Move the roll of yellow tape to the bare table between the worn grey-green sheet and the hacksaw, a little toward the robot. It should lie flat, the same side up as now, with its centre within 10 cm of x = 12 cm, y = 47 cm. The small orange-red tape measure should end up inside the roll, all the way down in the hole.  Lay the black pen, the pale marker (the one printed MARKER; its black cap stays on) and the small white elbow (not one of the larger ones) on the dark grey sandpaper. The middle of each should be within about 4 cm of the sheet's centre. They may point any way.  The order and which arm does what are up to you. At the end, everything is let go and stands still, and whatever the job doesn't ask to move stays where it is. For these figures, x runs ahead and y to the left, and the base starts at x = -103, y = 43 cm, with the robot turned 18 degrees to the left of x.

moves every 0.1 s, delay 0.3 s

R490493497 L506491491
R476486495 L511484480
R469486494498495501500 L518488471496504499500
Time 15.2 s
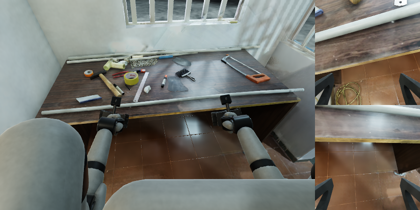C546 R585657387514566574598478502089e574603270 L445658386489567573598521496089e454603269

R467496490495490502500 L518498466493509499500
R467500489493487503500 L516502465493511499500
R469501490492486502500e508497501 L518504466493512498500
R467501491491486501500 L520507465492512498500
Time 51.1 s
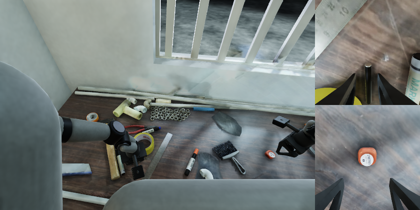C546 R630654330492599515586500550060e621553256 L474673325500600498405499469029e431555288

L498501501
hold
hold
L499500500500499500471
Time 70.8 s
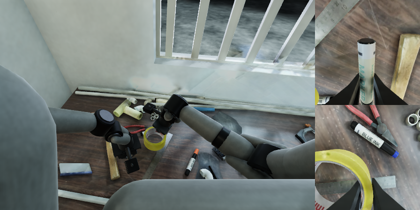C546 R501653355471594519557501583014e566592286 L470657324500600499407499464017e424543284

R538503494500509499490 L530501497
R539503494500509499490 L529501498500501499490
R538503493500508500490 L529500498
R538503493500508500490 L529499498
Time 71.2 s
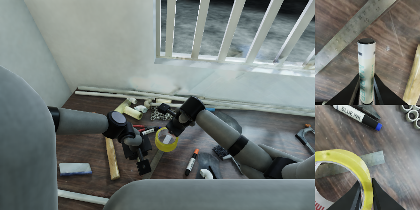C546 R516653353474594522566501575014e574595279 L480657323499600499406499465017e427545286

R539503493500509499490 L530499498
R538503493500509499490 L530499498501501499490
R537503493500509499490e518500483 L530500498
R538503493500508499490e518499484 L530499498
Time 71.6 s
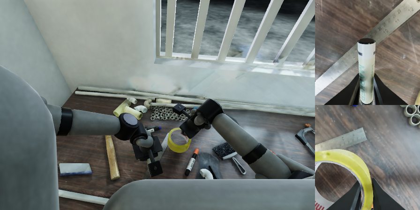C546 R531653351476594525574501567014e581597272 L490657322499600499406499466017e430549289

R539502494501508498490 L530499498
R538502494501509499490 L530499498500501499490
R535503492500508500490 L530499498
R536503491499508500490 L530499499501501499490
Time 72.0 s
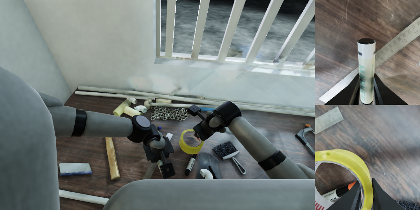C546 R546653349480594527582501558014e587598265 L501657320499600499406499467017e434552292

R536503491499508500490 L528500501
R536502492500508500490 L528500501
R535503492500508500490e512497486 L528499500
R535503492499508500490e512496487 L529498500501501500490
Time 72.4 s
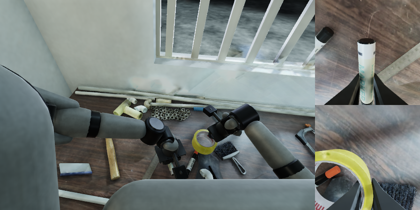C546 R561653347484594530588500548014e591598258 L511657318500600498405499469017e439556295

R538502494500508498490 L529499501
R539502494500508498490 L529499502
R535504492500508500490 L529498501
R535503493500508500490 L529498501
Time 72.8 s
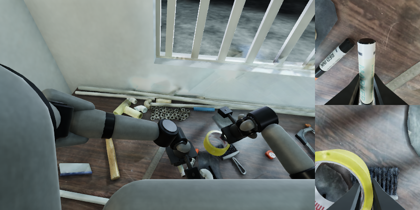C546 R575653345487594532593500537014e595598253 L521657317499600498405499470017e446560297

R536502493500508500490 L529498502502501499490
R535503492500508500490 L529498502
R536503493500508500490 L529498501
R536503492499508500490e509494494 L530498501
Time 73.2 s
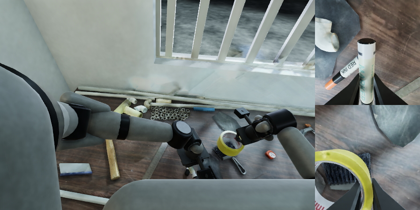C546 R589653343492594533597500526014e597597249 L531657315499600498404498471017e453564299

R537502493500508499490e509493495 L530498501501500499490
R540500494500508498490 L530498501
R540502494500509498490 L529498501501501499490
R538502494500508499490 L530498500
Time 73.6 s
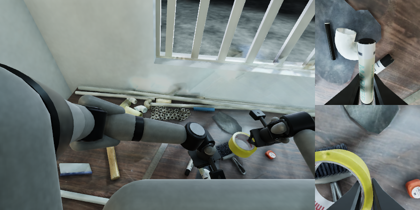C546 R603653340493594533599502515014e599596246 L542657314499600498404498472017e461567300

R536501494500508500490 L530498501
R537501493500508500490 L530499500
R536501494501508500490 L529499500
R522500497501505499490 L519499501
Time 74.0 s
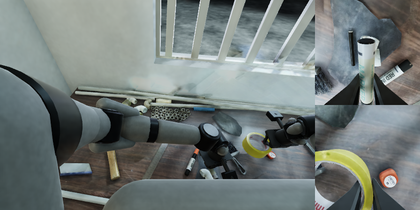C546 R618653338499594534600500503014e601594246 L552657314499600498404498473017e469570301

R519501497500504499490 L515503501502501499490
R521501498500504499490e506494502 L511507503
R524501498500505499490 L512508502
R520497501501503498490 L511504500
